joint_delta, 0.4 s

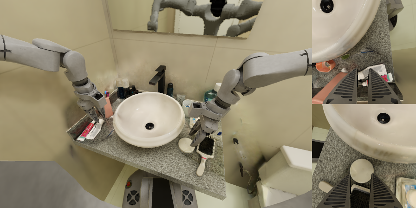R joints 23 -63 -130 -126 53 -45 28, 151 -154 66, 2 27 -96, 99 -12 -1, 56. L joints -36 64 143 -107 -5 7 -57, 254 329 106, 12 0 -99, -86 50 -10, 31. Base. Camera -226 26 594, 78 0 -63, 0 -100 0

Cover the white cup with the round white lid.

R486505504503501501482541 L500500500500500500500499 B500500500
